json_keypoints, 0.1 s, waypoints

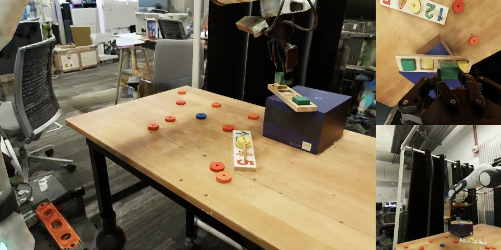R 765 -92 186, 20 -11 -97, 51 86 1, 39. Camera 12 -583 397, 58 71 -40, 78 -63 0
{"arm": {"points": [741.9, -79.1, 303.2, 750.5, -117.6, 186.1, 780.4, -66.5, 186.5]}}

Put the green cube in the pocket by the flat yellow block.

{"arm": {"points": [749.1, -87.0, 298.9, 764.3, -109.0, 181.5, 774.8, -92.0, 181.4]}}
